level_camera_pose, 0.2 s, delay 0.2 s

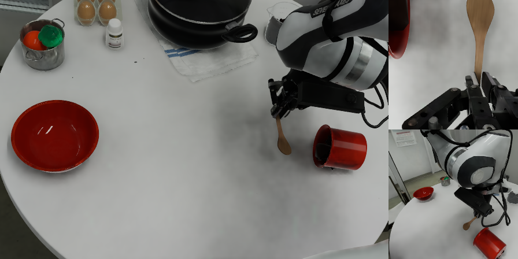R 306 813 634, -18 98 -3, -98 -19 -6, 9. Camera 862, 12 81 57, 99 -15 0
R577703409482598497402481494009

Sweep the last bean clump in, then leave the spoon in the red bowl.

R571698403494600498400494496000
